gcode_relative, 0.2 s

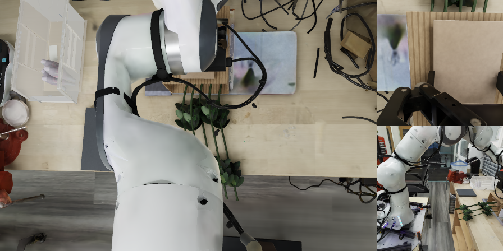R 738 83 143, 0 0 -100, 2 100 0, 79. Camera 469 -8 865, 12 15 -98, 2 -99 -15

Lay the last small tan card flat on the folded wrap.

G91 G1 X0.3 Y0.0 Z-0.2 A0.0 B0.0 C0.0 S76.7
